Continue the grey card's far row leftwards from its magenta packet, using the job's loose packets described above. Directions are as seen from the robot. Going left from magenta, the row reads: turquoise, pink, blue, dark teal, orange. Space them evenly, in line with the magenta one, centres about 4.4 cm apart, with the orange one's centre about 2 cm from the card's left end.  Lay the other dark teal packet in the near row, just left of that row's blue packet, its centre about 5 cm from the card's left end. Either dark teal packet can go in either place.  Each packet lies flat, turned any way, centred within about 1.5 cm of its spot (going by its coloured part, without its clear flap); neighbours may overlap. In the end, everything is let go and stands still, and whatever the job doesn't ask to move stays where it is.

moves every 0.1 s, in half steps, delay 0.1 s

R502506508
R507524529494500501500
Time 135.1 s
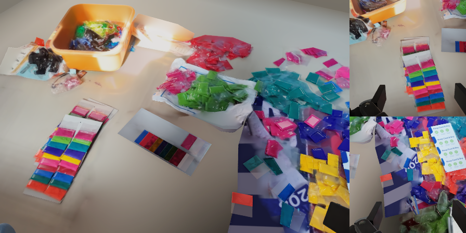C552 R564586268523586545589500455088 L396586349519587546590504456088

R514550558488498504500
R524582585479498505500
R532610602477498509500
R538642611474498509500
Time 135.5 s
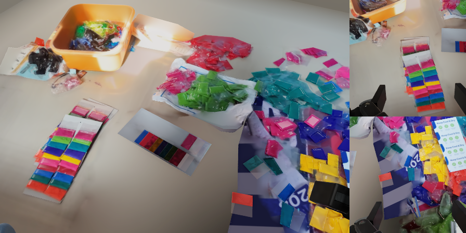C552 R567596279520590538590498456088 L396586349519587546590504456088

R543670610472498512500
R546692602469496513500
R549710587469498513500
R547716566471498514500
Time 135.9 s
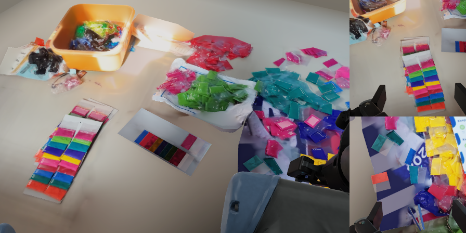C552 R575628299513597521591497458088 L396586349519587546590504456088

R541714546474498516500
R533698525477498516500
R525670513482500512500
R519634504486500510500
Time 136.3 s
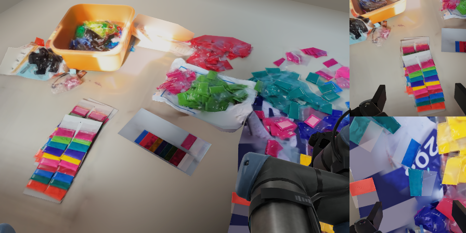C552 R582666307503600505591499459088 L396586349519587546590504456088

R513584499491500506500
R506536499
R502506501
hold
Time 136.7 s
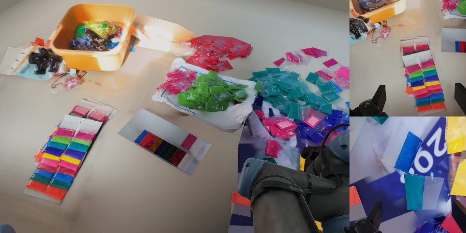C552 R584680307500600499591500459088 L396586349519587546590504456088

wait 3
R500526500
R498574496
R497596491
R497564491
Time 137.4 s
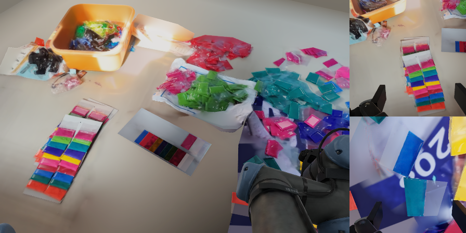C552 R584687307500600500591500459088 L396586349519587546590504456088

R498520496
hold
hold
hold
R500500500500500500460
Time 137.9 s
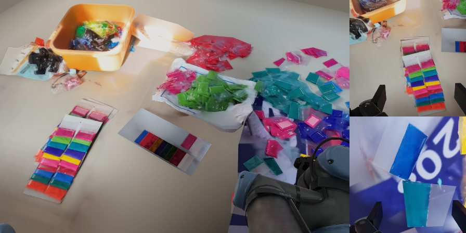C552 R583692306500600500591500459088 L396586349519587546590504456088

R500500500500500500460
R500500500500500500460
R500500500500500500460
R500500500500500500460
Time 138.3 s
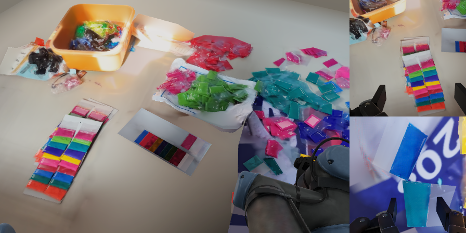C552 R583692306500600500591500459049 L396586349519587546590504456088

R500500500500500500460
R500500500500500500467
R500500500500500500468
R500474500500504500468
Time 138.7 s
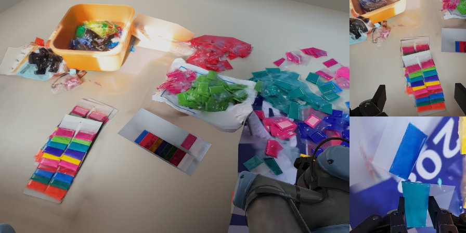C552 R583692306500600500591500459033 L396586349519587546590504456088

R500446500500510500490
R483410518500524500490
R466394535500536500490
R470426530503528499490
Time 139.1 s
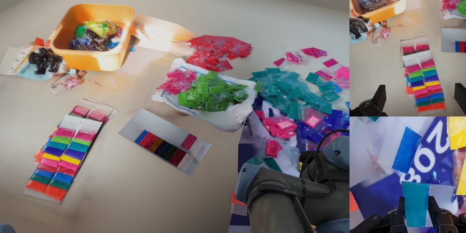C552 R582682307500600499587500451033 L396586349519587546590504456088

R488468514503512499490
hold
hold
hold
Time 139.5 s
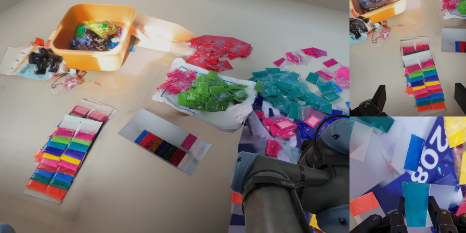C552 R579675310500600500582500443033 L396586349519587546590504456088

R489498524
R454500585
R395506663500504500490
R331516721
R276526741500506500490
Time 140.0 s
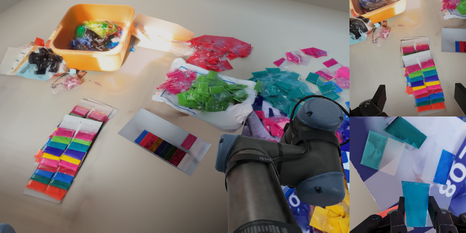C552 R567676329500600500582500442033 L396586349519587546590504456088

R343522654
R324526636
R303530624498504499490
R325526610
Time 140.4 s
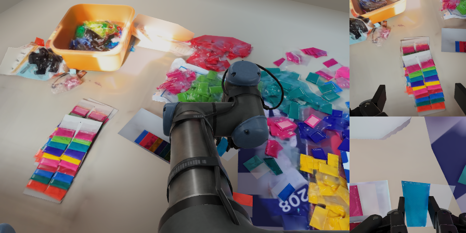C552 R534680360500600500580500441033 L396586349519587546590504456088

R364524571
R408516541
R420514535
R481504506
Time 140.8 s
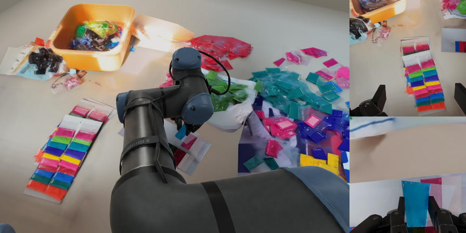C552 R508684374500600500580500440033 L396586349519587546590504456088

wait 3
R496512499
R493524500
R489534498
R492526497
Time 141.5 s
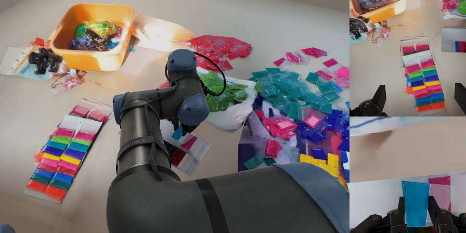C552 R506686375500600500580500439033 L396586349519587546590504456088

R497518498
R498512499
R501508498500500500518
R499504497500500500518
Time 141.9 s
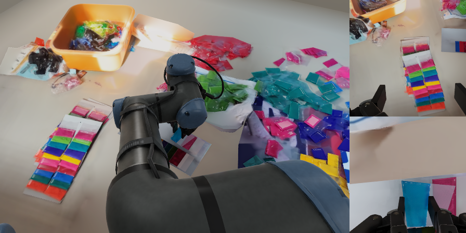C552 R505689375500600500580500439033 L396586349519587546590504456088

R501482498500504500523
R500460500500510500515
R521422488500524500505
R540398477502536501500
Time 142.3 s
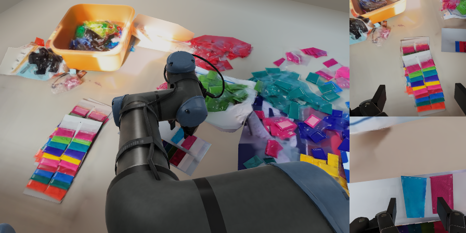C552 R505686374500600499577499436055 L396586349519587546590504456088

R536424479502528501500
R515468489500512500500
hold
hold
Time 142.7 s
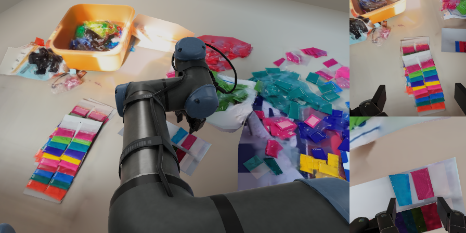C552 R510674371500600500567500426055 L396586349519587546590504456088

hold
hold
R541502490
R647506453
R773512392
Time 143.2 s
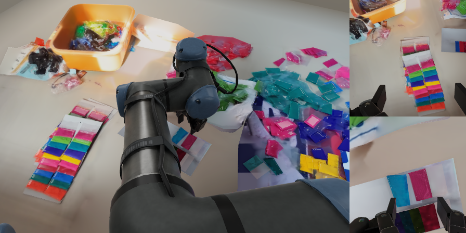C552 R515675370500600500568499426055 L396586349519587546590504456088

R715506410
R733510369502504501500
R743514327
R713512343
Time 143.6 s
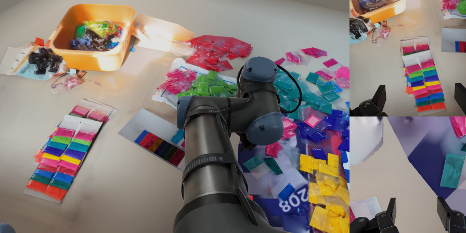C552 R558677350500600500567500426055 L396586349519587546590504456088

R653508362
R597506402
R581506415
R518498478
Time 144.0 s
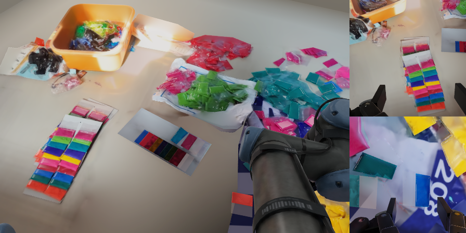C552 R587679324500600500566500425055 L396586349519587546590504456088

hold
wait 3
R500526500500502500500
R499576497500504500500
R499598494
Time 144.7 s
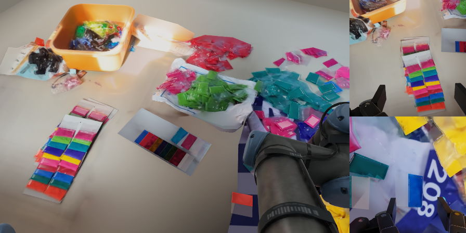C552 R588682323500600500566500425055 L396586349519587546590504456088

R499566494
R499522497
hold
hold
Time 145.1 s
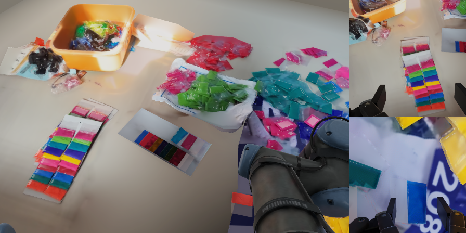C552 R588692323500600500565500424055 L396586349519587546590504456088

hold
R500502500498502499460
R500502500500502500460
R500500500500502500460
R501498503500500500463
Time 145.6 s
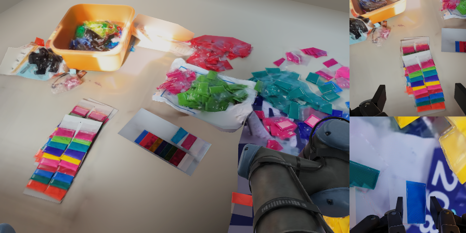C552 R588692322500600500565500424032 L396586349519587546590504456088

R501500498498500499475
R502498501500500500475
R499472502500496500476
R500446500500490500490
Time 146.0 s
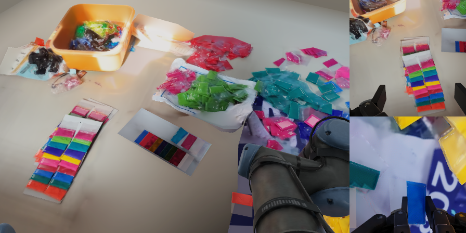C552 R588692322500600500565500424025 L396586349519587546590504456088

R481410514500476500490
R459394528500464500490
R463424526500472500490
R485466511500488500490
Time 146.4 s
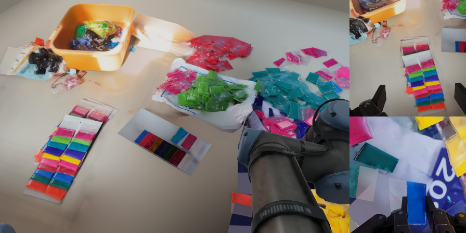C552 R584677325500600499576500434025 L396586349519587546590504456088

hold
hold
R488500521
R446502575500496500490
R379506645500492500490
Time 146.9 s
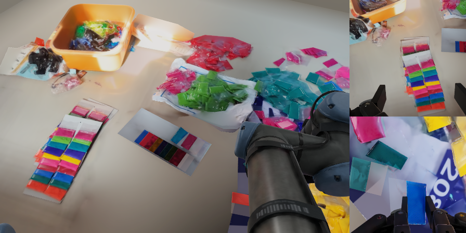C552 R581675328500600499577500437025 L396586349519587546590504456088

R307514700500490500490
R356512639
R319516640500494500490
R265522647500492500490
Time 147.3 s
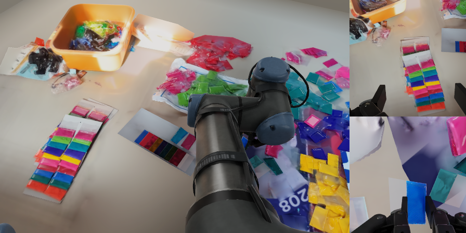C552 R554677356500600499580500440025 L396586349519587546590504456088

R290520629500492500490
R288524600500492500490
R275526580500492500490
R301522570500492500490
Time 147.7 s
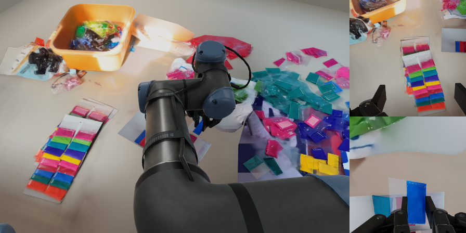C552 R516681378500600500583500444025 L396586349519587546590504456088

R350520538
R403512521500498500490
R417510518
R481504504
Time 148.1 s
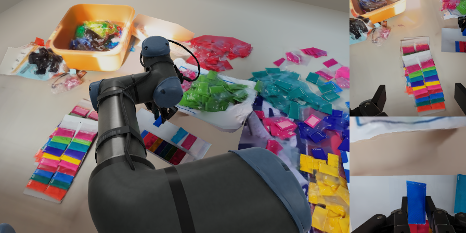C552 R487684387500600500585500447025 L396586349519587546590504456088

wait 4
R498512499
R498524499
R498534499
R498524499
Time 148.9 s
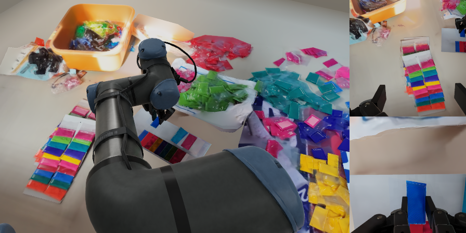C552 R486687387499600500585500447025 L396586349519587546590504456088

R498516499
R501510498
R501508498500500500518
R501504498498500499518
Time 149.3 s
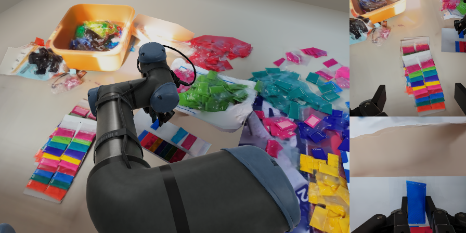C552 R485689387499600500585500447025 L396586349519587546590504456088

R501482498498500499540
R501460498500500500540
R523422494500496500540
R546396490502494501527
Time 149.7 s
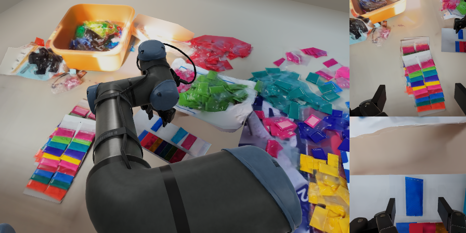C552 R486686386500600499585500447064 L396586349519587546590504456088

R542424492500496500515
R519466496
hold
hold
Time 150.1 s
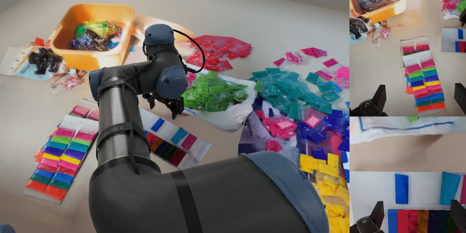C552 R491674385500600499586500449085 L396586349519587546590504456088

hold
R529500500
R603506498
R704514490
R791518469
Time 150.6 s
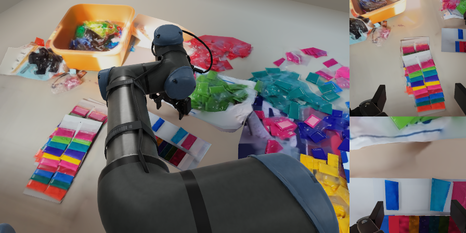C552 R502675385500600499586500449085 L396586349519587546590504456088

R705510474
R723512452
R746514429
R718512434
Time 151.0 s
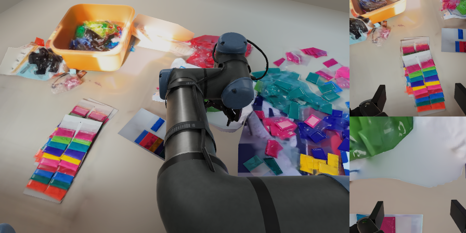C552 R545679379500600499586500449085 L396586349519587546590504456088

R682510429
R660510426
R664510421
R571502464
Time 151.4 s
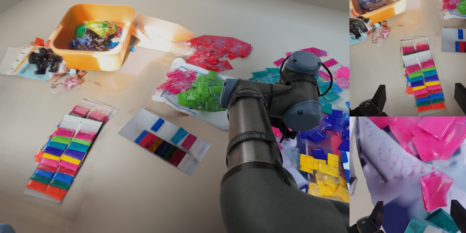C552 R582681364500600499586500449085 L396586349519587546590504456088

R518498491
hold
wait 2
R500522500
R497566501500496500500
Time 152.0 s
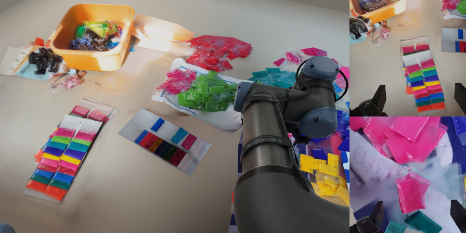C552 R588682362500600499586500449085 L396586349519587546590504456088

R498586499
R497560498
R498522499
R498506499
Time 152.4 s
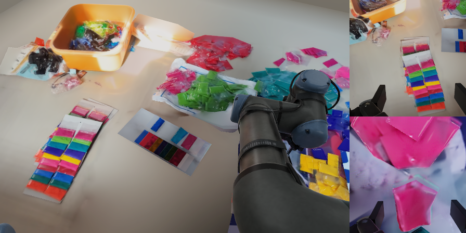C552 R588692362500600500587500450085 L396586349519587546590504456088

R498504499
hold
hold
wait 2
R500502500500498500460
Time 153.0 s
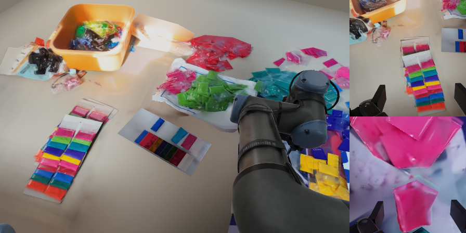C552 R588692362500600499587500450085 L396586349519587546590504456088

R500500500500498500460
R500500500500500500460
R500500500500500500460
R500500500500500500460
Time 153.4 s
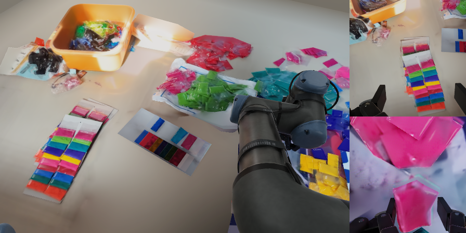C552 R588693362500600499587500451056 L396586349519587546590504456088

R500500500500500500460
R500462500500502500460
R500426500
R501394503
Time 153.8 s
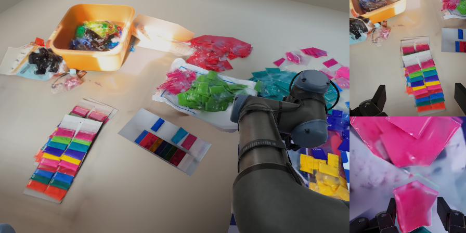C552 R587690361500600499587500450055 L396586349519587546590504456088

R501392503503502499490
R477388509503508499490
R453384512503514499490
R459424510500510500490
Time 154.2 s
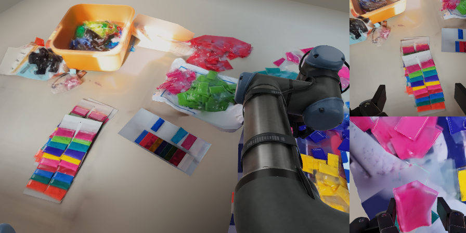C552 R585671362500600499585500448055 L396586349519587546590504456088

R484464506
R501496503
hold
hold
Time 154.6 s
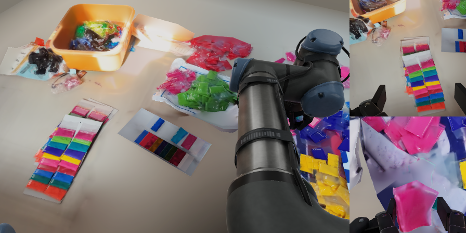C552 R581664363500600499583500445055 L396586349519587546590504456088

hold
R479506512
R418522538500502500490
R333542570500504500490
R257560585500506500490
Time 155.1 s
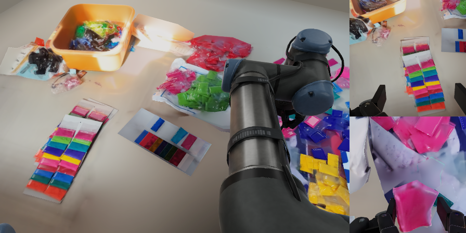C552 R573666367500600499583500444055 L396586349519587546590504456088

R210574579500506500490
R303550546
R304548530500504500490
R293550518
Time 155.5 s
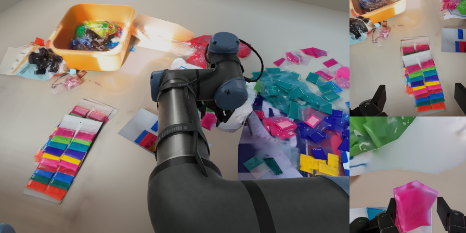C552 R530676379500600499581500442055 L396586349519587546590504456088

R252560514500504500490
R339540501
R429518497
R482506498
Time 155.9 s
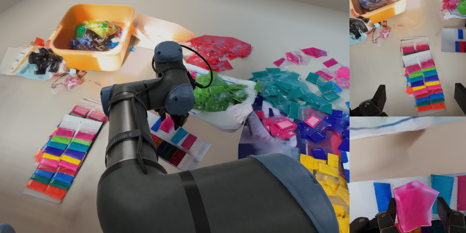C552 R496685381500600500580500440055 L396586349519587546590504456088

hold
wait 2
R500512500
R502524501
R502530501
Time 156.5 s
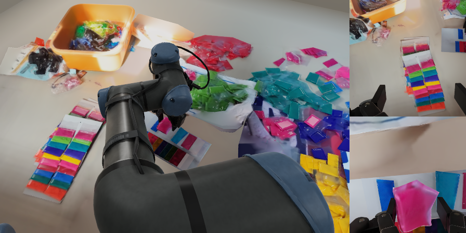C552 R495686381500600500580500440055 L396586349519587546590504456088

R501522498
R501514498
R501506498500500500518
R502502501500500500518
